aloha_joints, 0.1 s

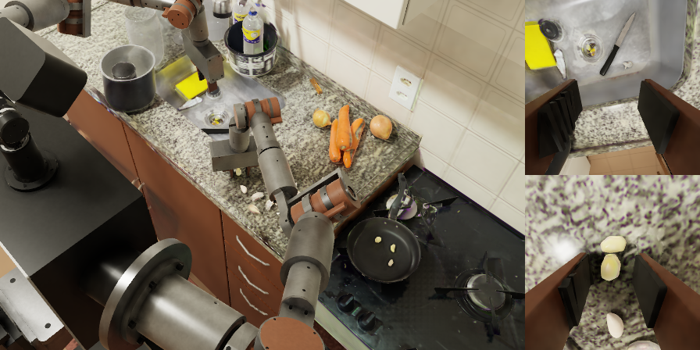R joints -30 108 36 -38 38 78 2, 433 102 141, 12 17 -98, 83 -56 0, 33. L joints -146 -53 159 -93 -62 86 -51, 541 342 235, 6 -1 -100, -22 -98 0, 46. Camera -138 -552 1285, 42 42 -80, 71 -71 0
[-2.547, -0.919, 2.783, -1.625, -1.078, 1.505, -0.885, 0.64, -0.523, 1.892, 0.620, -0.666, 0.663, 1.353, 0.043, 0.46]

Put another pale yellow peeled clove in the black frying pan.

[-2.547, -0.919, 2.783, -1.625, -1.078, 1.505, -0.885, 0.64, -0.528, 1.893, 0.621, -0.659, 0.661, 1.348, 0.040, 0.41]
